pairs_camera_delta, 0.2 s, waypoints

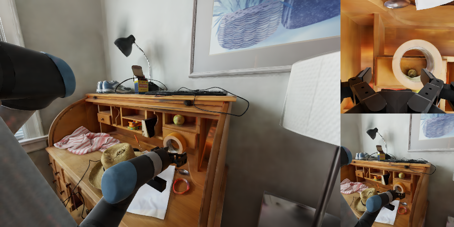R 24 173 492, 52 5 85, -85 -11 52, 85. Camera 436, 1 -98 -19

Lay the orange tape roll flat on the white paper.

position x=+9 y=-2 z=+15 rotation rx=+0.0 ry=-0.5 rz=-0.1 grip=-35
